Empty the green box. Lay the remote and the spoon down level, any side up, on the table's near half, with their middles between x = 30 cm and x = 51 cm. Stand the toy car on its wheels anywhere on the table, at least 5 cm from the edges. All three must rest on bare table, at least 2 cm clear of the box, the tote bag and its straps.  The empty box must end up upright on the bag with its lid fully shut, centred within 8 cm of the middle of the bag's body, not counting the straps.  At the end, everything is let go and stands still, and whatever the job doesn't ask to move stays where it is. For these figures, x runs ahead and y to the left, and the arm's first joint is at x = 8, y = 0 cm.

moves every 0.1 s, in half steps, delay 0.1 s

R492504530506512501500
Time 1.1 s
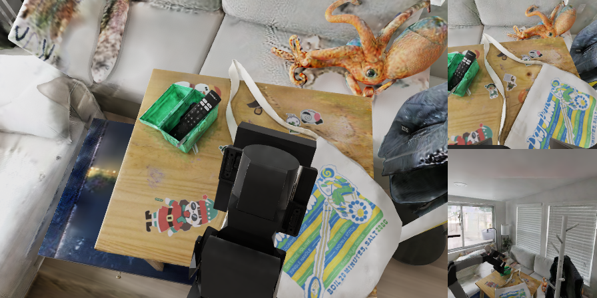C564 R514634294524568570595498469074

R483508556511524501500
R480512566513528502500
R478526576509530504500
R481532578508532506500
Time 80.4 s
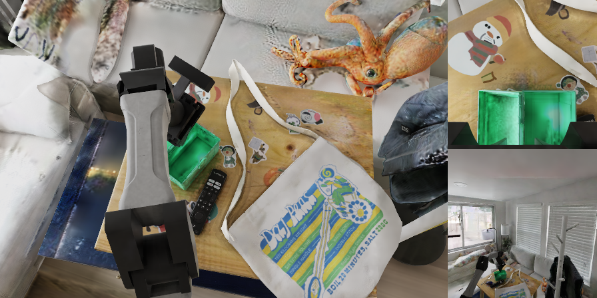C564 R471673340523592532580501439035

R505520507
R506522505498498499500
R506522505498498499500
R506520505
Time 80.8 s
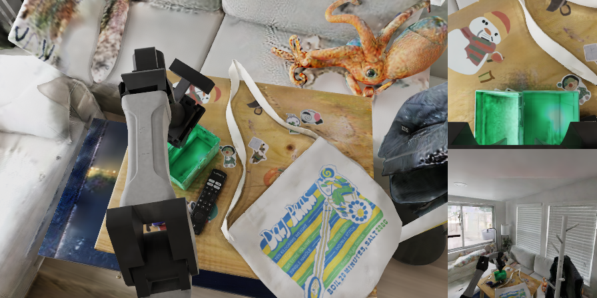C564 R471675340523592530580500439035

R503518504
R499512502
R499510502
R499510502
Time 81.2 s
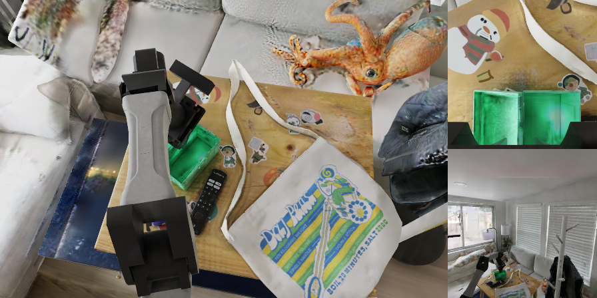C564 R471676340523593530580499439035

R502510501
R504510502
R504510502
R501506503
R499500506
R499496506
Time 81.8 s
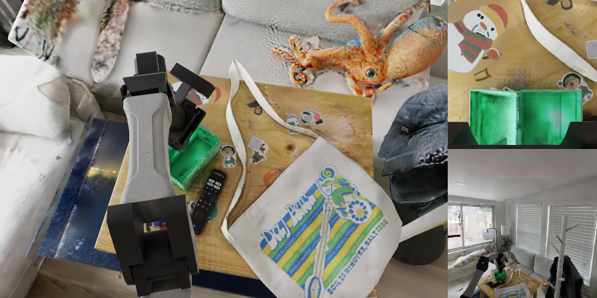C564 R471678339524593529580498439036

R500494504
R501494503
R501494498
R501494498
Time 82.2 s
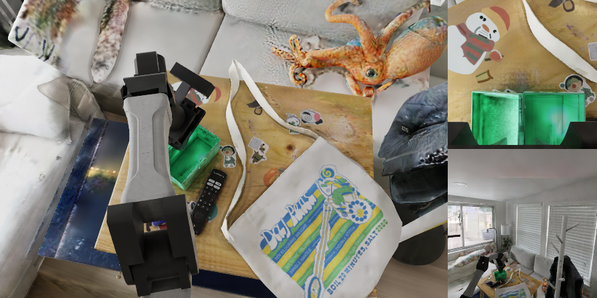C564 R471678340523593530580499440036

R501494498
R500494500
R500494500
R500494500
R500494500
R500494500
R500494500
R500494500
R500494500
R500494500
R500494500
R500494500
R500494500
R500494500500500500464
R500494500500500500464
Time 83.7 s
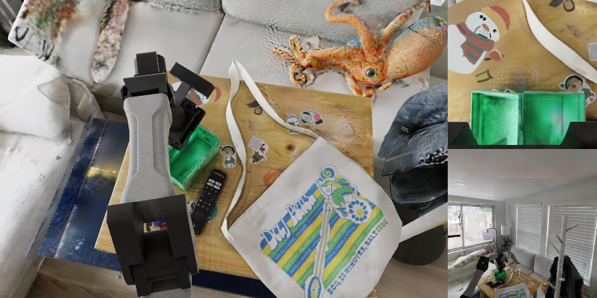C564 R471678340523593530580499440029

R500494500500500500478
R500496500500500500488
R500496500500500500488
R500496500500500500488
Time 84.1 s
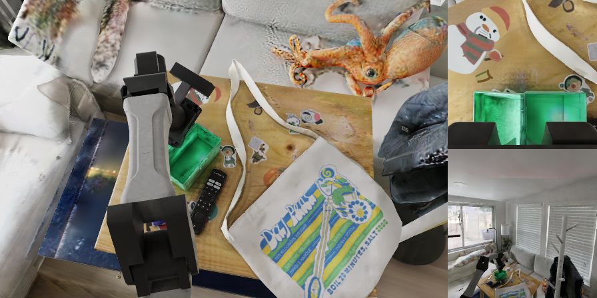C564 R471678340524593530580499440012

hold
hold
hold
hold
hold
